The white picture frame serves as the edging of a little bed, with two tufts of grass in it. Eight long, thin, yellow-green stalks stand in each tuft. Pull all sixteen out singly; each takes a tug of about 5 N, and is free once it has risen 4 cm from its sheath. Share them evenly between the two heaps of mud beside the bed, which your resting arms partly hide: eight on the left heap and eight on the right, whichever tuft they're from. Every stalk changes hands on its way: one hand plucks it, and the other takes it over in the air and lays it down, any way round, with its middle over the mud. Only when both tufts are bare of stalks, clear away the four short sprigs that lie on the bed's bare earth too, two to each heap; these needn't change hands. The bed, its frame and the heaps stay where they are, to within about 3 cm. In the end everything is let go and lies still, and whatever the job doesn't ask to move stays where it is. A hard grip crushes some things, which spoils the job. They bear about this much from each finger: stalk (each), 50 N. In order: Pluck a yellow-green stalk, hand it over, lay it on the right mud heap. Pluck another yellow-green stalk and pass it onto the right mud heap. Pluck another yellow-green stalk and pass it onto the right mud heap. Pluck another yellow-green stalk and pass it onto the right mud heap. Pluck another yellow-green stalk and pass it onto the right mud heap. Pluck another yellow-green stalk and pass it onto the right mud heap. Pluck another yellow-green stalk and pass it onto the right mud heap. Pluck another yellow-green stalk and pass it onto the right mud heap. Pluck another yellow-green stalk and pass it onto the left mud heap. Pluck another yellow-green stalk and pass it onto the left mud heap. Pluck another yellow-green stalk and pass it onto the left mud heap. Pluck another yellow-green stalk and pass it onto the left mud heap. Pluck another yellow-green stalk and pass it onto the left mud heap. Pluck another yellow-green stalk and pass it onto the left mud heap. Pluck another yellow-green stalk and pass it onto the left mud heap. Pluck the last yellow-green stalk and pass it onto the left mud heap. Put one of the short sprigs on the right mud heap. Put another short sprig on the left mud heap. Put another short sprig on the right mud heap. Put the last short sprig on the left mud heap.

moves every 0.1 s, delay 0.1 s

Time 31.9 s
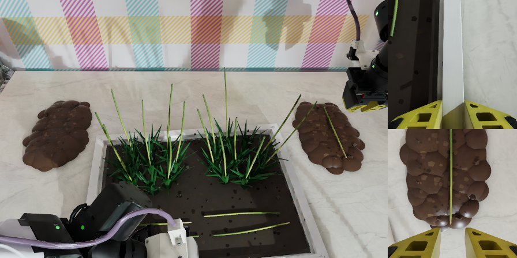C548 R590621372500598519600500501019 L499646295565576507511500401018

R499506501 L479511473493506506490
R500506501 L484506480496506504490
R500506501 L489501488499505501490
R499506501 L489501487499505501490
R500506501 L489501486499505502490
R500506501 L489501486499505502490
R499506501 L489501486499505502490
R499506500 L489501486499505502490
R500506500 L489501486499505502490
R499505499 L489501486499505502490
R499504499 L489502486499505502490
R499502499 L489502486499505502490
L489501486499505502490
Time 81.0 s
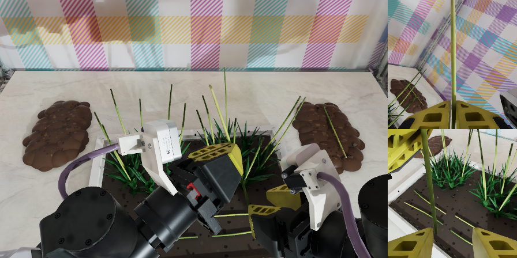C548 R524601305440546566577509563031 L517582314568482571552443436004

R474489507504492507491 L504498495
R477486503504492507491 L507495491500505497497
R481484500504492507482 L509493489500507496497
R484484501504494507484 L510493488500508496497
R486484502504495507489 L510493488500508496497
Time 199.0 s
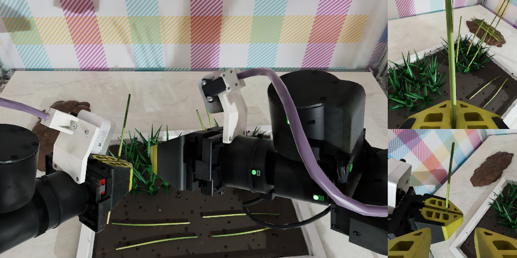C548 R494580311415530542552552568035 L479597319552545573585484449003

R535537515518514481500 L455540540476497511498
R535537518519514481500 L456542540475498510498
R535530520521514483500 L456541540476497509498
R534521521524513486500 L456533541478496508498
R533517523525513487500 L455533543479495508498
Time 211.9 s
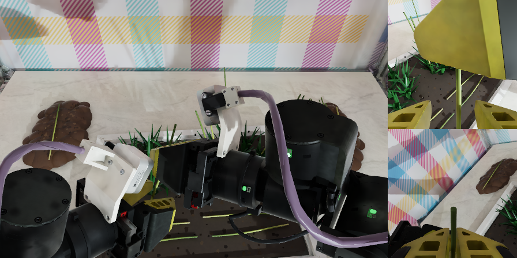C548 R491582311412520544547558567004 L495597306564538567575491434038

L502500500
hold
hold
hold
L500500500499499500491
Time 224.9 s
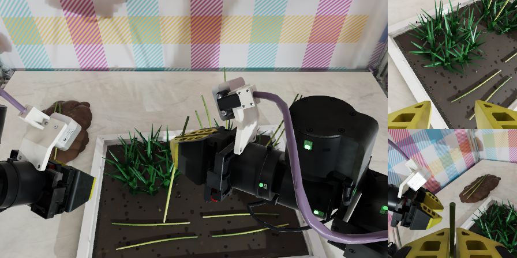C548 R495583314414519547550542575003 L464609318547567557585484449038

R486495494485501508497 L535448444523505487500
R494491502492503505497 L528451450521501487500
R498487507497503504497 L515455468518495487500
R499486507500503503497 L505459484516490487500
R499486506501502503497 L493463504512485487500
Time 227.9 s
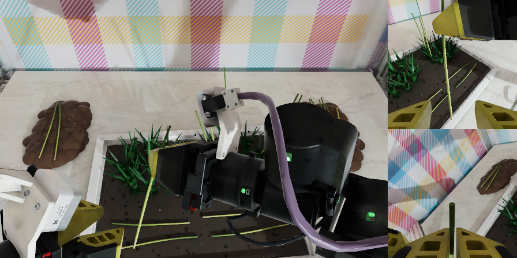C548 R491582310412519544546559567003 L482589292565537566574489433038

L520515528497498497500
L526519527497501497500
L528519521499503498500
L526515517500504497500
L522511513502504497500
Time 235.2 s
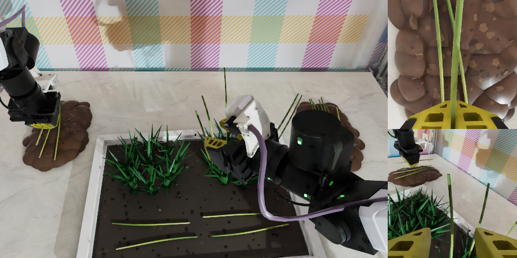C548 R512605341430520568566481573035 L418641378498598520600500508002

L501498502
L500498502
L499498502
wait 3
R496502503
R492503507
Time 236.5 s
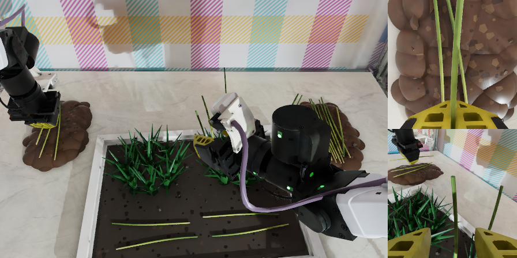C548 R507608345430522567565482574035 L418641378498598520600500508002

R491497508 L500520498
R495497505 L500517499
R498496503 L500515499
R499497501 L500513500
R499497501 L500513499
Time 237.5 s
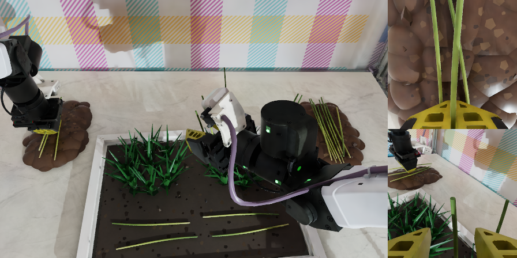C548 R504608347430521568565481573035 L418646378498598519600500508002

hold
hold
hold
hold
hold
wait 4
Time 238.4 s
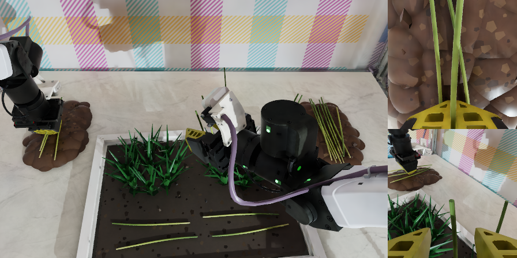C548 R504607348430520568565481573035 L418647378498598520600500508002

hold
R500501500500500500491
R500501500500500500491
R500501500500500500482
R500500500500500500482
R500499500500500500486
R500500499500500500494
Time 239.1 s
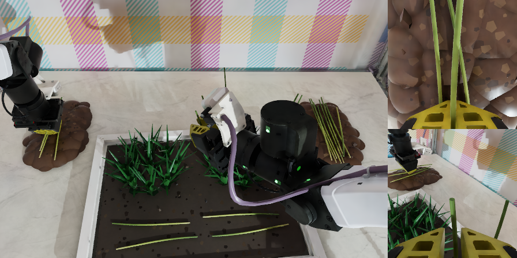C548 R504608348430520568566481573009 L418647378498598520600500508002

hold
R499500498
R498500497
R498500497
R498500497500498500490 L501500499500500499519
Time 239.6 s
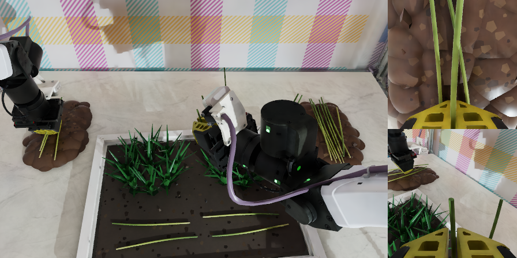C548 R504607348431520570567481572005 L418647378498598520600500508002

R498500497 L500500499500500499519
R498500497 L500500499500500500514
R498500497 L502500499
R498501497 L502500499
R498500497
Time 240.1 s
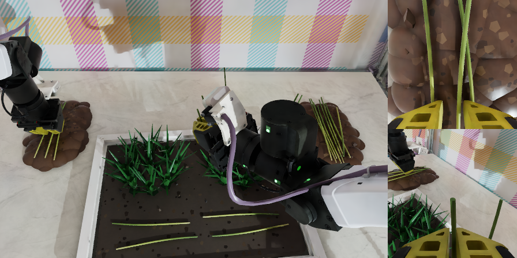C548 R504607348431520570567480572003 L417647378498598520600501508018

R496481497505498505497 L502485498503503498500
R493462497510497509497 L504471497506505496500
R489441496512496511497 L514448485512510493500
R485419495515496512497 L523426475519515491500
R481399493515496512497 L535418462525517490522
R479384490514496512497 L543418461531517490522
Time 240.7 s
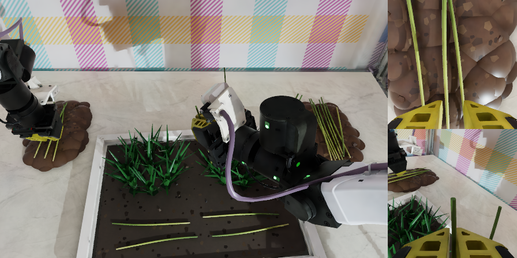C548 R503603349430518569566480572003 L422640368506597522600494501024

R483397476504497514497 L549430458532518490511
R492438467488499512497 L555441458531518490500
R496493458472498511497 L556446458530518489500
R497522456464498511497 L555444457531517489500
R500535457460499513497 L554442456531516489500
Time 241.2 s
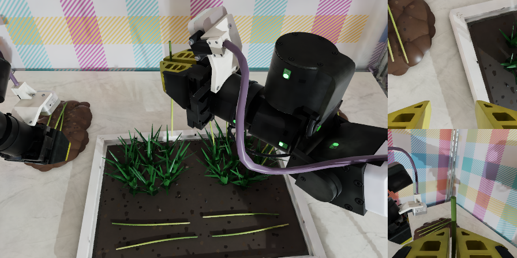C548 R492567334419498559559495581003 L440623342523587543597485479039

R503542457459501515497 L554442454530516488500
R504542460460502515497 L554443452529514487500
R505538463463502515498 L552446449527513486500
R507529474470504513498 L550448447525511486500
R508520483477506511498 L546448448525509486500
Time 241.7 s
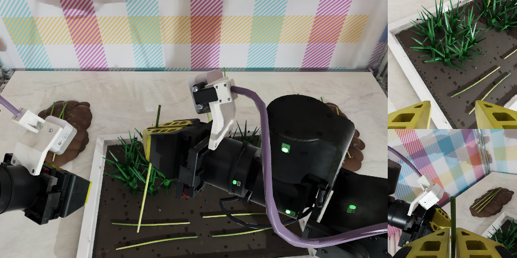C548 R488578313412509547546543578003 L463608316546568557585484450039

R509509496486508508498 L540450451523505487500
R511501504494509506497 L534452457521501486500
R512497509499509504497 L522456473518495486500
R512497509501509503498 L512460488515490486500
R512497508501508502498 L501464506511486486500
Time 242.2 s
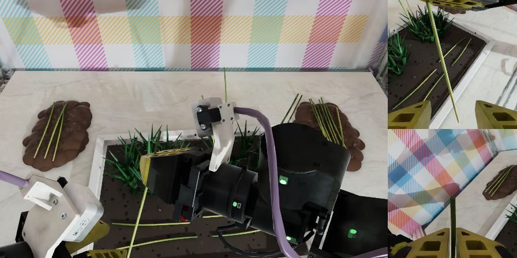C548 R488582309411511544542559569003 L483598288567551554566493425039

R512498508502508501498 L497467513508486486500
R510498507502507500498 L496471514506488487500
R506499506502505500498 L498473511505492487500
R504501505501503499498 L499475508504494488500
R502502502 L500475506503495488500
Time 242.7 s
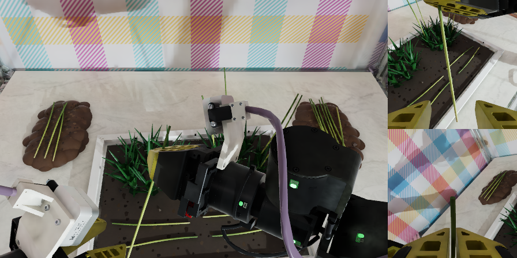C548 R491581310414509550545559567003 L482596290563546563572495431039

L500476505503496489500
L501481503502498492500
L501486501501499494500
L501491500501500497500
L500493499
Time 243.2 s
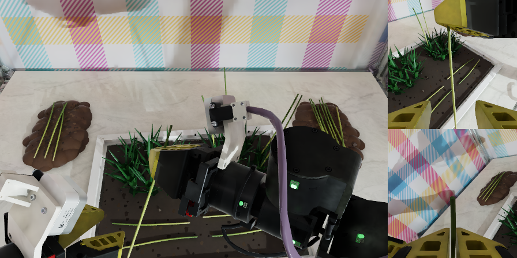C548 R491581311414509551546559567003 L482591292564539566574491434039

R499502499 L500494499
R499502499 L500495499
R499502500 L500496500
R499502500
R499502499
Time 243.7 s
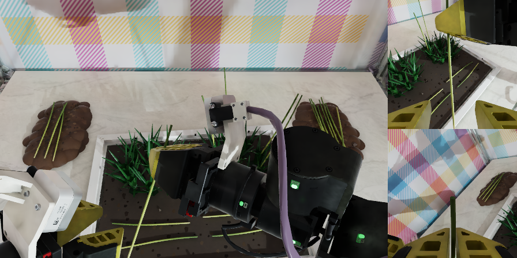C548 R491581311414509551546558567003 L482589292565537567574489434039

R499502499
R499502500
R500502500
R500502500 L500502499
L500502499
L500502499
L500502499
L500502499
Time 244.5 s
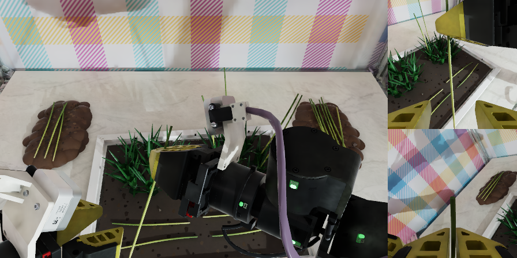C548 R491582311414510551546558567003 L482589292565537567574489434039

L500502500
L508507509499500500500
L516511519498499498500
L525515526498499498500
L531520527498501498500
L532521522499504498500
L529517519500504497500
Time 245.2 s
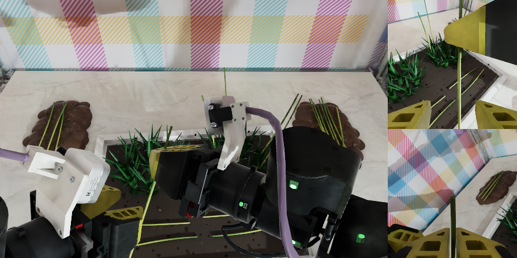C548 R491582311414510551546558567003 L488594301561540568578487438039

L524512514501504496500
L520510512502503497500
L513508507502503498500
L508506504
L504507502
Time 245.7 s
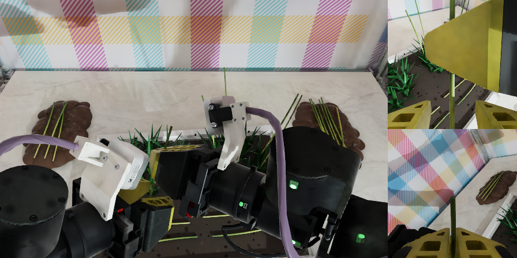C548 R491582311414510551546558567003 L494596305564539567576485436039

L502510502
L501511502
L501510501
L501506501
L501502500
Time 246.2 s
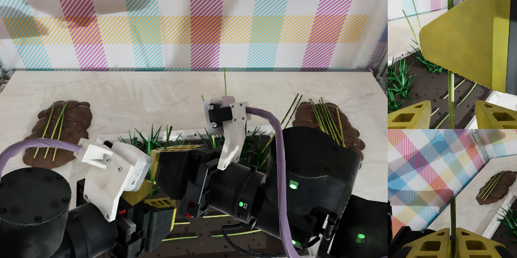C548 R491582311414510551546558567003 L495598306564538566575486435039

hold
hold
L499502500499499500491
L499502500499499500491
L499501500499499500482
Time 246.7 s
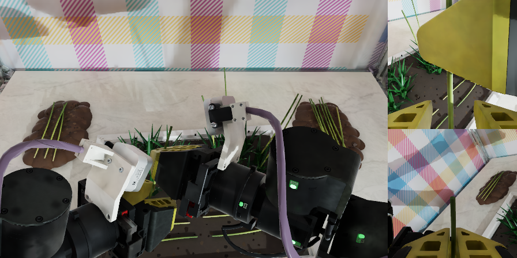C548 R491582311414510551546558567003 L495598306565538566575486435032

L499501500499499500482
L499501500499499500483
L500501500499500500488
L500501500499500500494
hold
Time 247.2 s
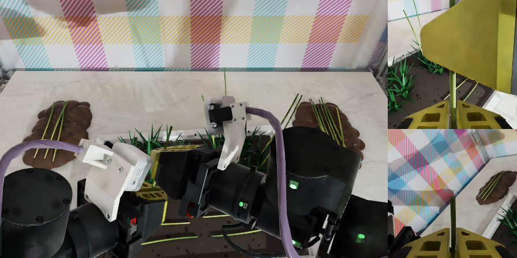C548 R491582311414510551546558567003 L495598306564538567575486436005

hold
hold
hold
L500501499500501501496
hold
hold
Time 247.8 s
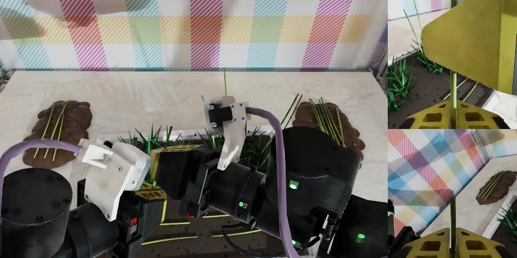C548 R491582311414510551546558567003 L495598306564538567575485436004

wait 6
R499499500500500501517
R499499500500500501517
R500499500500500501512
hold
L499499502
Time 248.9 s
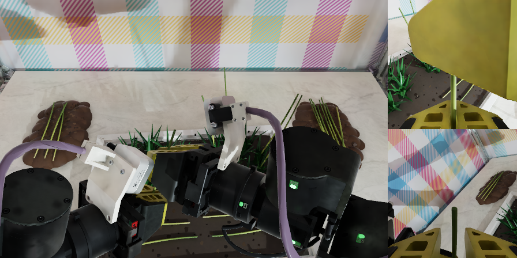C548 R491582311414510551546558567018 L495598305565539565574486434003

L499498502
R510500497501500500500 L487499510497495500498
R521501494502499499500 L476500517494494502498
R539509502504498498500 L459505533489490504498
R553517511506497497500 L449507542485489505498
R559527519506496495500 L448511546483490506498
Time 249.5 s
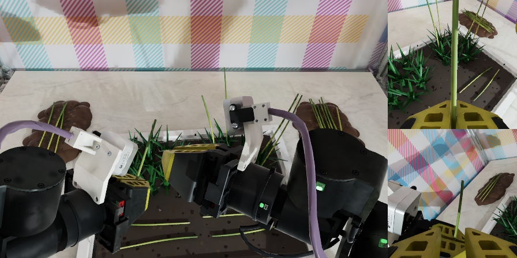C548 R502582313415507553547557567018 L482602317553548570584485447003

R556533518506493493500 L454517545482494506498
R552530515508490494500 L458522543481497506498
R550525512510488496500 L458523544481497506498
R549522509511486496500 L458518546482496506498
R548523510511485496500 L458515548484496506498
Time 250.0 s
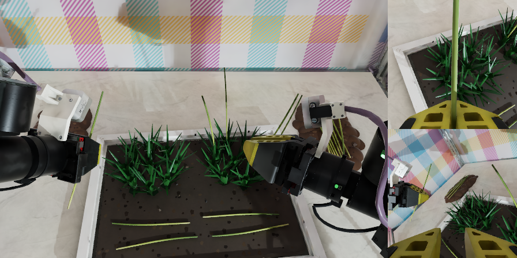C548 R529594327418510556552551568018 L459612340534571562594483469003

R547526510511485496500 L456517549484495506498
R547527510511485496500 L453520548483493507498
R546526511512485495500 L452522549482492507498
R546523515513485495500 L451523548481491508498
R527514523515486495500 L448526547480490509498
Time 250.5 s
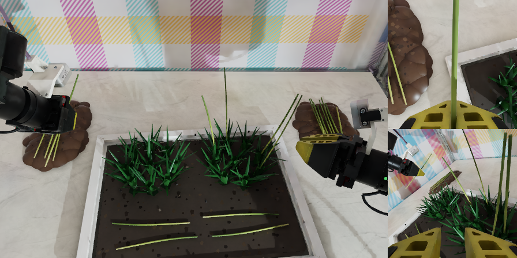C548 R553608337414511550549546574018 L439620364520585549598485485003

R509511527515487496500 L446530544478489510498
R490513519511490497500 L451539533477488510498
R482512513509493497500 L458548522475487511498
R485505506507495498500 L472549503477489509498
R493501506505498498500 L483544493480490507498
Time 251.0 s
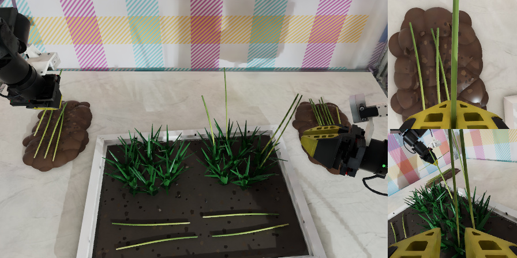C548 R553612345410508543543536583018 L422632384506594534600494499003

R499501506503500499500 L490528485486492505498
R500502506 L493513488491494503498
R500504505 L496505492495495502498
R500505504 L497504494496496501498
R500504503 L497504495496496501498
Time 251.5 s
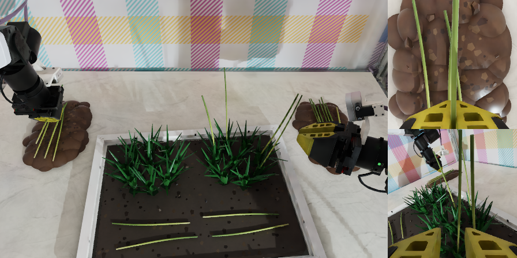C548 R552612346409507542542532585018 L419640383501597524600498504003

R500502502 L498504495496496501498
R500502502 L498504496496497501498
R500502501 L499505496497498501498
R500502501 L500506496497499500498
L500504497
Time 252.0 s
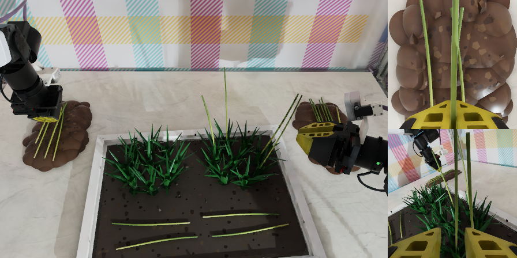C548 R552612346409507542542532585018 L419640382499598522600500507003

L500503498
hold
hold
hold
R496501502
